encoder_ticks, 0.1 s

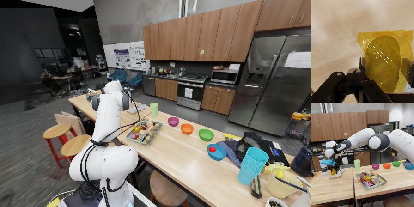R joints 40 51 10 -58 -11 117 78, 574 568 126, 10 6 -99, 48 87 10, 55. Camera -127 -335 701, 75 49 -44, 52 -85 -5
2500,2630,2156,1383,1919,3376,2938,55

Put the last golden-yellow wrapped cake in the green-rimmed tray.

2493,2609,2165,1369,1934,3350,2938,15
